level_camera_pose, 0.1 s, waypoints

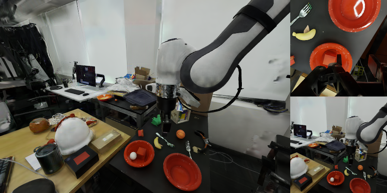R 85 298 366, 2 100 4, -6 4 -100, 50. Camera 563, 0 36 93, 100 -1 0
R521574341502600504494504400050

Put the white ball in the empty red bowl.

R511584346500600508503508400050
